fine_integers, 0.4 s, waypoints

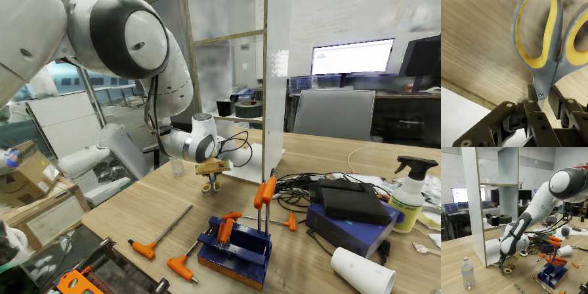R 678 124 39, 23 16 -96, -63 78 -2, 21. Camera 126 -340 534, 73 53 -43, 55 -83 -9
67760,12428,3902,-9585,26968,1116,2128

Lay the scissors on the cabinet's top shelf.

64405,11291,18973,-6819,28461,840,3
